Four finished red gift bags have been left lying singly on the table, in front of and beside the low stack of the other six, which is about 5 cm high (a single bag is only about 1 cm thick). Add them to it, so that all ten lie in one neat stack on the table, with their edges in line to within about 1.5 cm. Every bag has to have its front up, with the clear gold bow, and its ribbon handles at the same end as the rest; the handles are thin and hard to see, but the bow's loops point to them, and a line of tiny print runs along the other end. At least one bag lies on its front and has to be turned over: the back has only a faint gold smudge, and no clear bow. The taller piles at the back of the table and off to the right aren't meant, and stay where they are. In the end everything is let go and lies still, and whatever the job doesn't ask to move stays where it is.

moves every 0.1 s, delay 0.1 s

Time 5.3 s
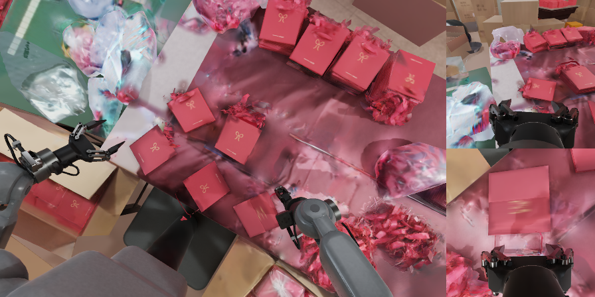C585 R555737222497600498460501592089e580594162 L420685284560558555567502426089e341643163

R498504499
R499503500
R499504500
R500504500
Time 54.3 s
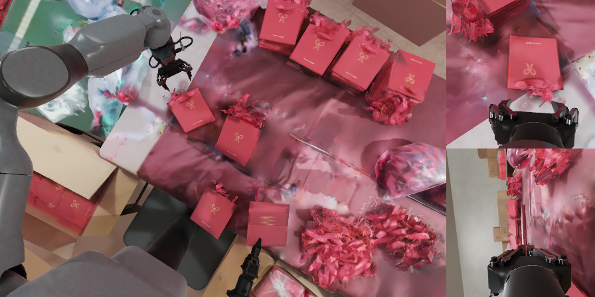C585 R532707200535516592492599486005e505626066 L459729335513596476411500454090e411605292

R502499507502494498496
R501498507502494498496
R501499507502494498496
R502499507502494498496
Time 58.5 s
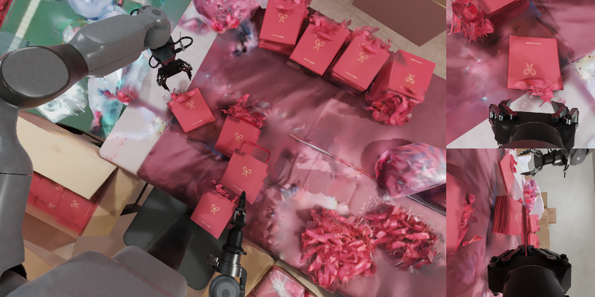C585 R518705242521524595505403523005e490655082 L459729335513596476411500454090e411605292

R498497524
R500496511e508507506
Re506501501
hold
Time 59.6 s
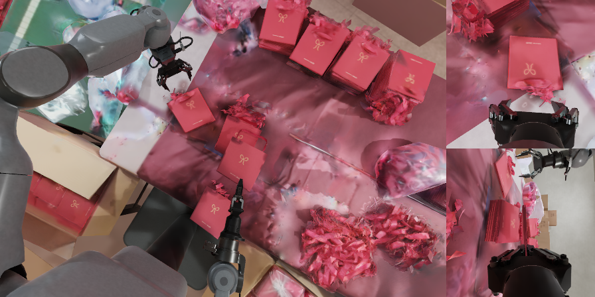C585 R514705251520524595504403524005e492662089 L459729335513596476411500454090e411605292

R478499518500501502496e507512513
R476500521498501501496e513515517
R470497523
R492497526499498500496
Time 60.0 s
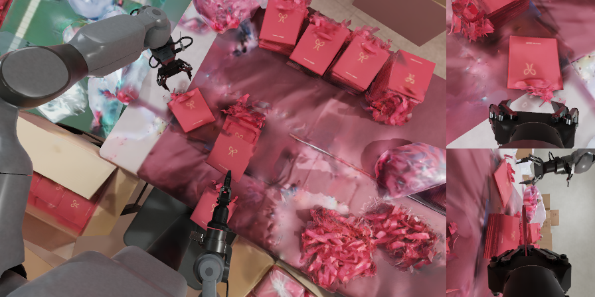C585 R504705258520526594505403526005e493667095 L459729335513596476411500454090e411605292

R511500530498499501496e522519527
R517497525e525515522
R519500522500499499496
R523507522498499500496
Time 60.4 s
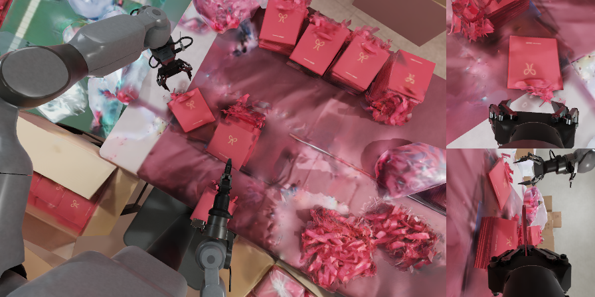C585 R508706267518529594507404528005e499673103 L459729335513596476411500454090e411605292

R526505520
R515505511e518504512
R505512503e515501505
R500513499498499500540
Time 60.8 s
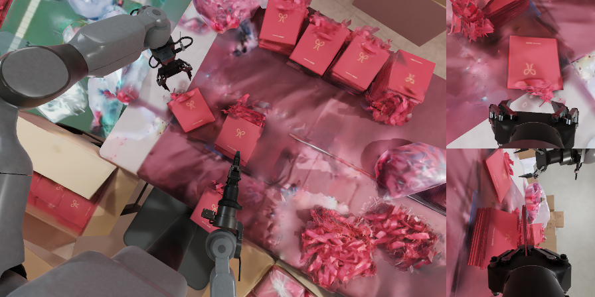C585 R514709272518530594506405529005e503675108 L459729335513596476411500454090e411605292

R500510499496500501540
R500506500494500501540
R500504502494500501521
R501503504494500501508
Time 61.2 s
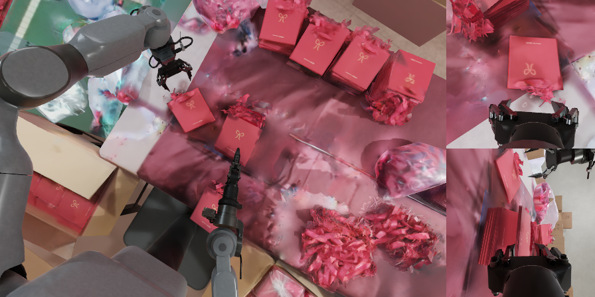C585 R514714272518538591507407537050e506676110 L459729335513596476411500454090e411605292

R502505505493501502500
R501507506492501502500
R500510505492500502500e512505515
R498505495496500501500e513498501
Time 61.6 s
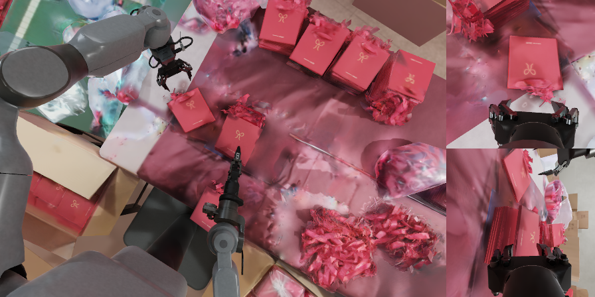C585 R514719273517549585510413548052e507677112 L459729335513596476411500454090e411605292

R498500485
R495499475
R494500473
R496500477
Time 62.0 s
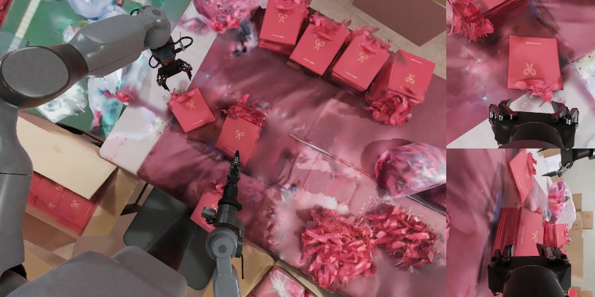C585 R513719266517550585510413549052e510674109 L459729335513596476411500454090e411605292

R498486482
R499471484e514488485
R499476491e513491491
R498492496
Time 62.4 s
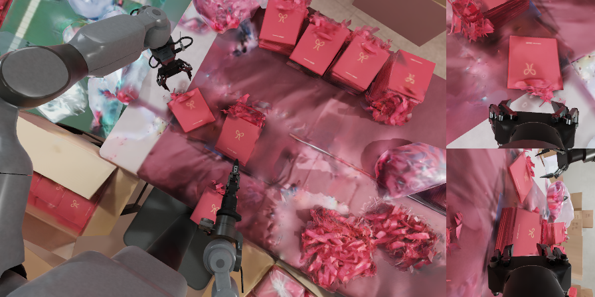C585 R512711260517549585510413548052e512671103 L459729335513596476411500454090e411605292

R499501498
hold
hold
R515500496501507500500
R530500493502514499500
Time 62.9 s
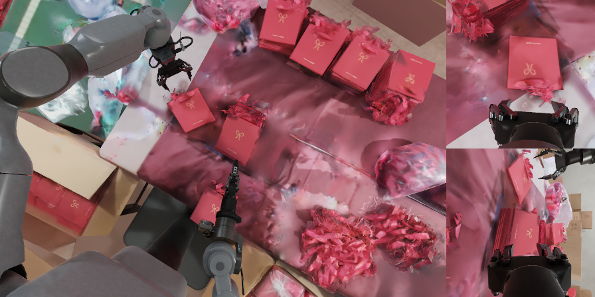C585 R514711259520549585511413548052e512670102 L459729335513596476411500454090e411605292

R527500494502513499500
R526500491502513499500
R532499488503515499500e463503496
R526500489502512499500e459503497
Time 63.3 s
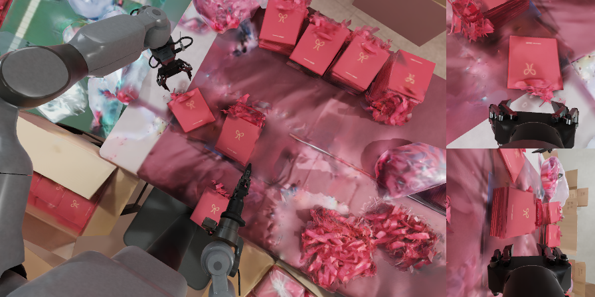C585 R527710256537545581517411542052e505671101 L459729335513596476411500454090e411605292

R525502485502514500500
R530500482502516500500
R524501484502513500500
R524499483502513499500e466499501
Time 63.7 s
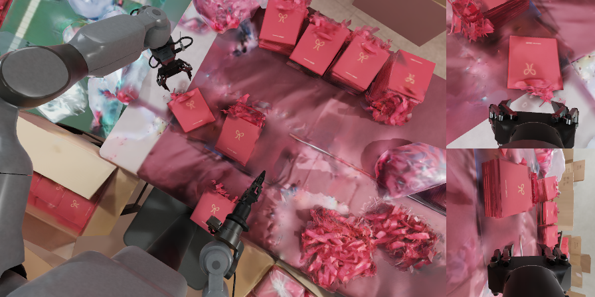C585 R538710250552543574524409535052e492671101 L459729335513596476411500454090e411605292

R526500478502515499500e461498502
R523501479502514500500
R520502477502513500500
R522501472502514499500
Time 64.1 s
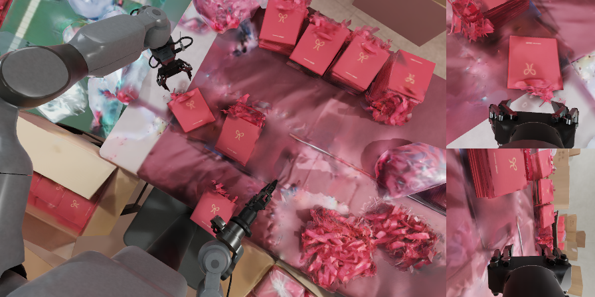C585 R547709242566539564528408527052e481671101 L459729335513596476411500454090e411605292

R516502477501511499500e473495501
R507504474500505500500e478487489
R501506467
R501506469
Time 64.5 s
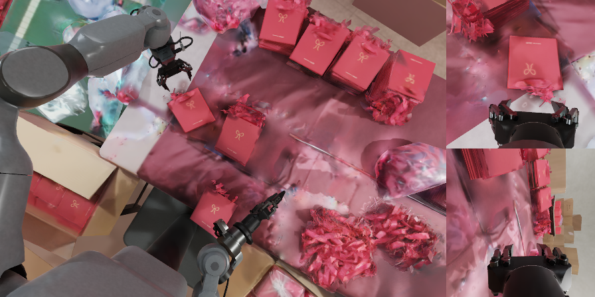C585 R551710231572538558530407523052e475667098 L459729335513596476411500454090e411605292

R500505469
R501504466
R500505469
R499506468
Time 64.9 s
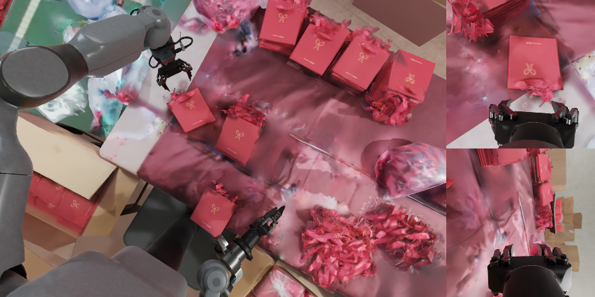C585 R551712219572538558530408524052e472658089 L459729335513596476411500454090e411605292

R498504466500499500500
R499506468
R486505478499493499500
R472503486501486499500
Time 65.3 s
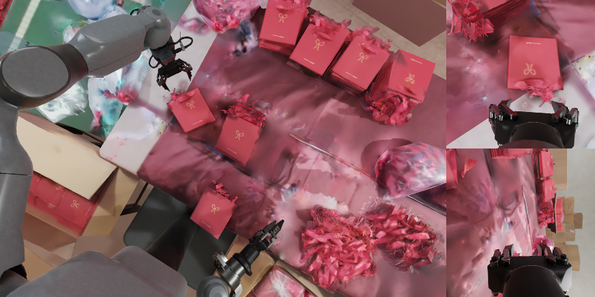C585 R549712210570537561529407524052e472648080 L459729335513596476411500454090e411605292

R473506486500487500500
R473508485498489500500
R468506488499488499500e520477483
R463507488500487499500e523477483
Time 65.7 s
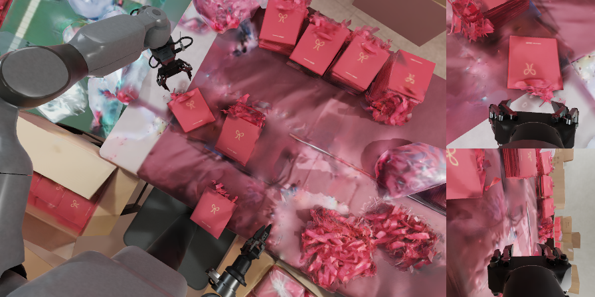C585 R537713206558536573523407527052e477639073 L459729335513596476411500454090e411605292

R475507491500491500500
R475506491499492500500
R469504491500491500500
R462507488500489500500
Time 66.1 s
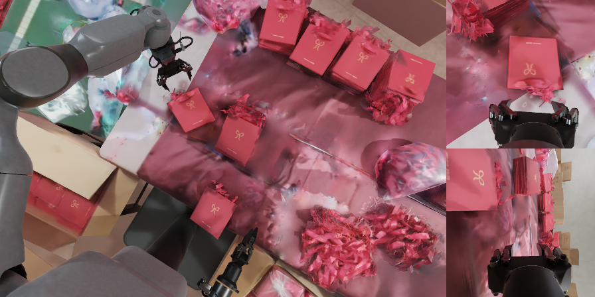C585 R525715203548535580519406529052e483632069 L459729335513596476411500454090e411605292

R474506491499493500500
R474506490499493500500
R469504489501491500500
R463507486500489500500e520490495
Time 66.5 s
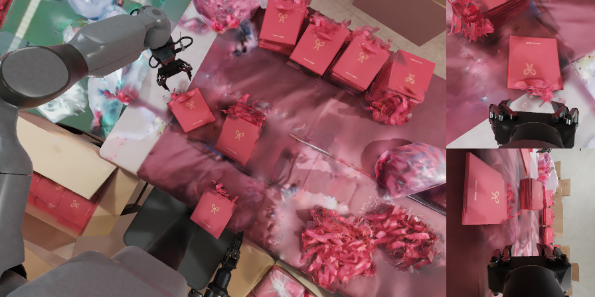C585 R513716200539534586515406530052e486628067 L459729335513596476411500454090e411605292

R475506490499493500500e517494496
R474505490500493500500
R469505488501491500500
R463509484500490500500
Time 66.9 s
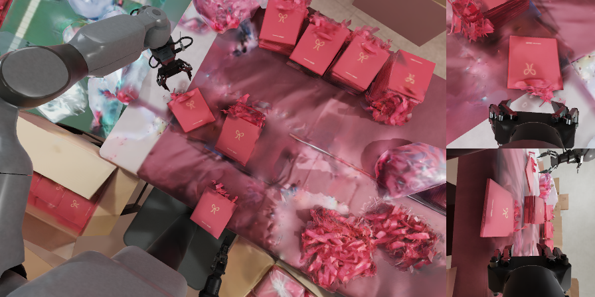C585 R502718196529533590511406531052e491626066 L459729335513596476411500454090e411605292

R476506489499493500500
R478512491499494500500e513504501
R477515491500494500500e513510503
R475518491500493500500
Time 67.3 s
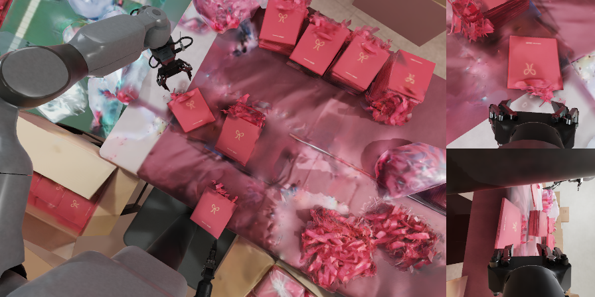C585 R492722191520534592508406533052e494626066 L459729335513596476411500454090e411605292

R483512494501495500500
R493513498
R498514500
R500513502
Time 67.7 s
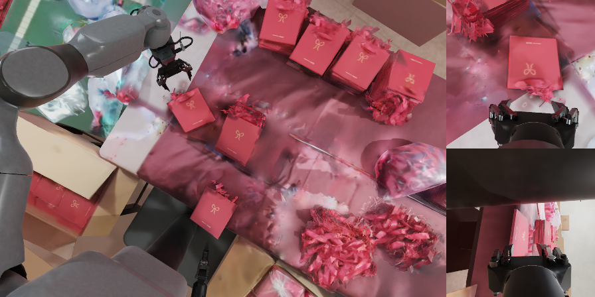C585 R487727190516533593506406533052e495629067 L459729335513596476411500454090e411605292

R500510502
R500509502
R500508502
R500507501e503507503
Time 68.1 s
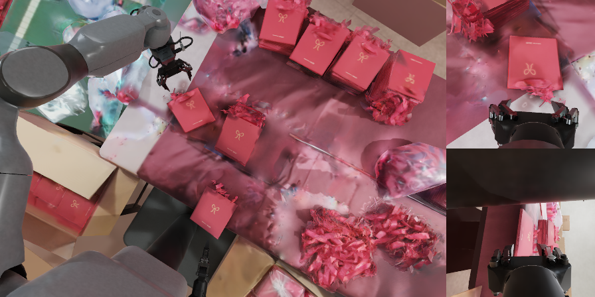C585 R487731190516533593506406533052e494632068 L459729335513596476411500454090e411605292

R500506501e504507503
R499506501
R500504501
R501502501
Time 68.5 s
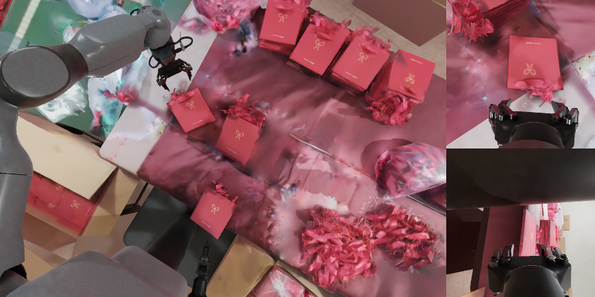C585 R487733190516533593507406533052e495635069 L459729335513596476411500454090e411605292

hold
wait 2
R502505515 L498510499500498499500
R505510528 L495520498499496499500
R505505524 L494517497499497500500
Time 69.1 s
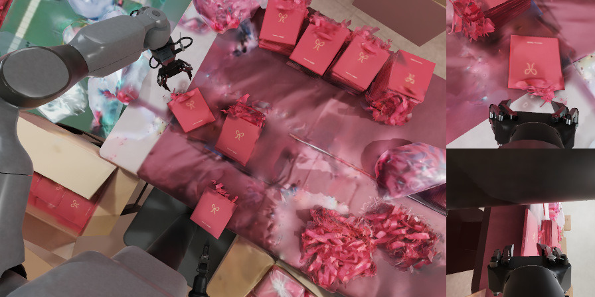C585 R488736195516534593507406533052e494637070 L459733334514596476412501452090e411606291

R505504520 L498512499
R503508521 L501510501
R503504518500500499460e506513508 L505509491
R501501509500500499460e506506504 L511504483
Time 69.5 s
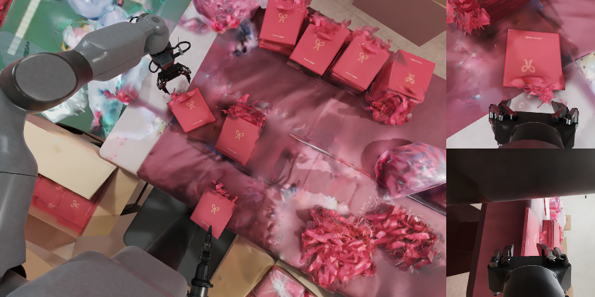C585 R490738202517533593507406532042e494642073 L458737333514596476413501450090e411609291

R499493502500499500460 L516500480501508500500e498497501
R501486501500500500478 L517500482502515501500e504498500
R501483499499500500486 L521499483502517500500
R500482498498500500488 L520500484502518500500
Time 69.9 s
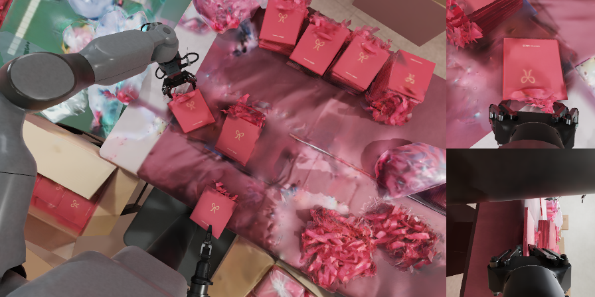C585 R490732204517532593507405531011e496642073 L465738326510597477406501465090e412608291

R500484497498500500490 L517499486502518501500
R500486497499500500492e511489495 L515500485502518501500
R502480498499499500494e514486494 L515499484502519500500e507497499
R502472500 L512499483503519500500e504497500
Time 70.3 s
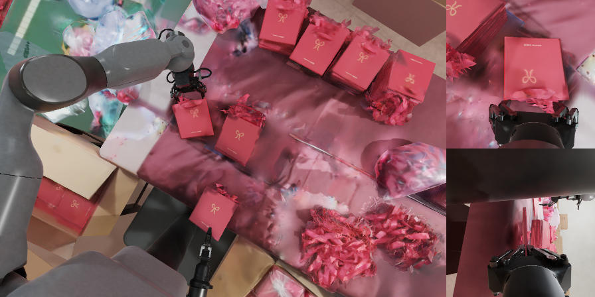C585 R490725204517533593507406532005e499637070 L470737321502598479400500491090e418606291

R507464504 L511500481502513500500
R509465506 L508500480501509500500
R510469507 L505499485501507500500
R507478505 L502499490500505500500
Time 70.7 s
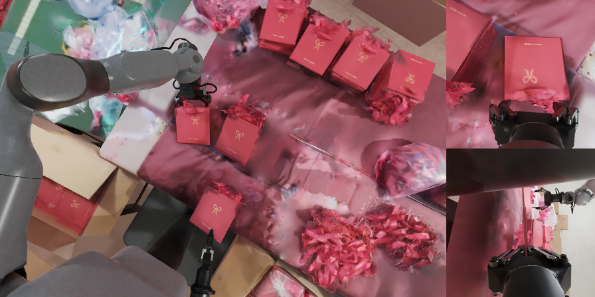C585 R493712207516533593507406532005e504631068 L473737315499598481400501506090e418605291

R508486507 L501500491500503500500
R510492508 L500500492
R511492510e498499499 L500500491500502500500
R510493509e496500499 L500499494
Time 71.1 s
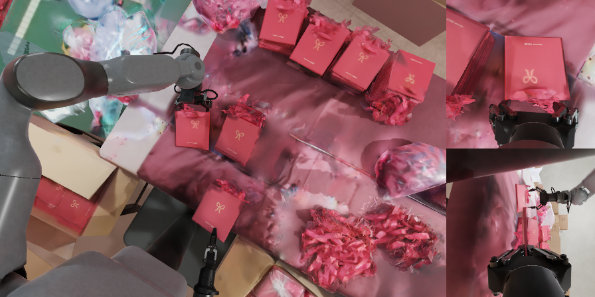C585 R496708209515533593507406533005e506629067 L474738311499598481400501509090e418604291

R509494507 L500499495e495501501
R506495505 L500500496501501500500e494502501
R505496504 L500501496
R505496504 L501501494
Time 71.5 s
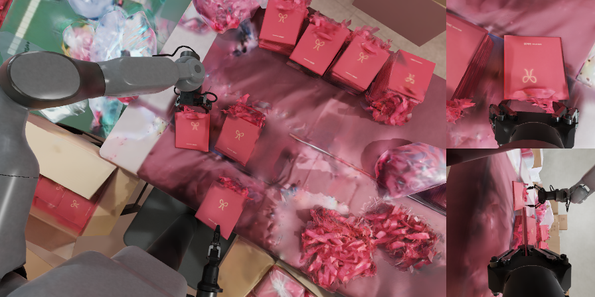C585 R498707211516533593507406532005e506629067 L474737310499598482401501510090e417603291

R505497504 L500500496
R505496505 L500500496500501500500
R504496504 L500500498
R503497503
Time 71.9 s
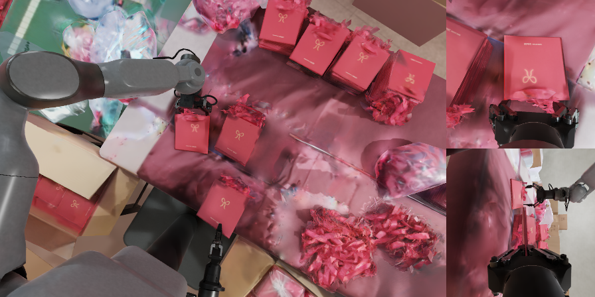C585 R499706213516533593507406532005e506629068 L473738308498598481401500511090e416603291

R501499501e496500499
Re496499499
hold
hold
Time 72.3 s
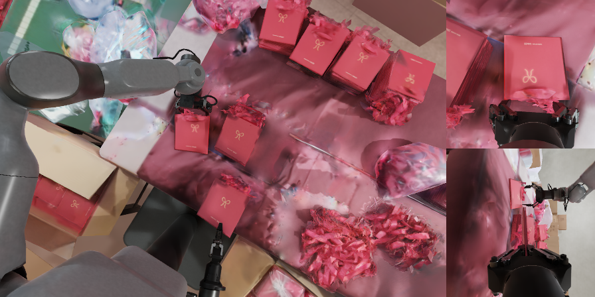C585 R500706213516533593507406532005e505630068 L474738308498598482401501511090e416603291

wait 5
R515499506500505500496 L499500491
R529499511501511500496 L498499482
R533497514502512499496 L498500478
R533498512502512499496 L497500478499500500500
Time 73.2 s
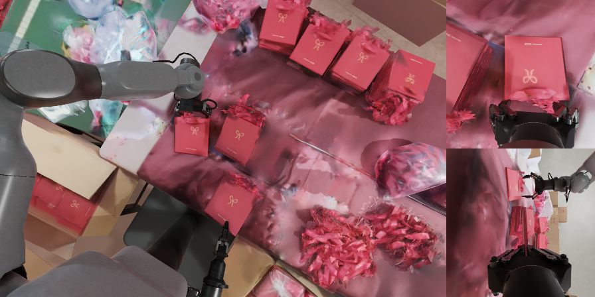C585 R508705216526532591509405531005e501633069 L473737303499598482401501511090e414602291

R536499510501513499496 L495500478499498500500
R537498510501513499496 L494500477499497500500
R538497509502514499496 L494501474498495500500
R539497508502515499496e466521513 L494501472497493500500e485504501
